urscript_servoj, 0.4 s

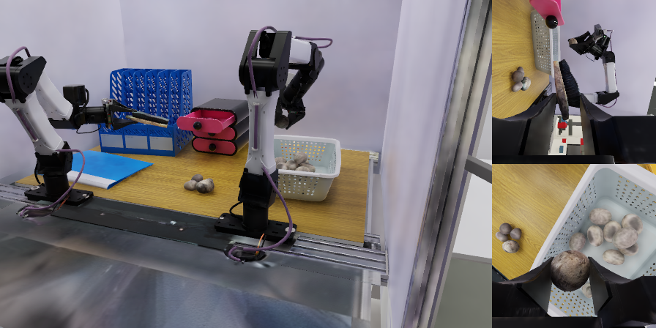R joints -10 91 83 -59 -36 -36, 347 -282 194, 41 52 -75, 59 -77 -22, 46. L joints 13 64 14 46 68 -87, 245 189 204, 57 -82 -3, 3 -1 100, 32. Camera -763 -522 493, 89 28 -36, 31 -95 0
servoj([-0.1783, 1.5953, 1.4490, -1.0283, -0.6236, -0.6233]) # right
rq_move(118) # right
servoj([0.2285, 1.1205, 0.2508, 0.8054, 1.1930, -1.5260]) # left
rq_move(158) # left

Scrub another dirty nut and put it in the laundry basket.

servoj([-0.3098, 1.7999, 1.5331, -0.9458, -0.2488, -0.5425]) # right
rq_move(248) # right
rq_move(255) # left
